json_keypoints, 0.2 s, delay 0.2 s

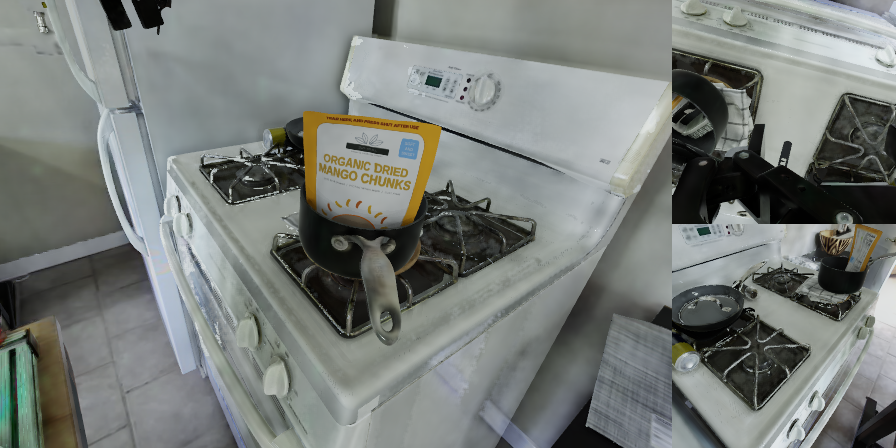R 333 135 314, 22 -6 -97, -15 98 -9, 84. Camera 227 -365 348, 54 65 -53, 79 -62 4
{"arm": {"points": [307.0, 141.6, 430.5, 341.2, 83.5, 318.4, 325.1, 186.1, 308.9]}}

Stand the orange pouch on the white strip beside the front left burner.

{"arm": {"points": [342.5, 94.3, 430.6, 363.6, 34.9, 316.0, 364.0, 138.9, 309.5]}}
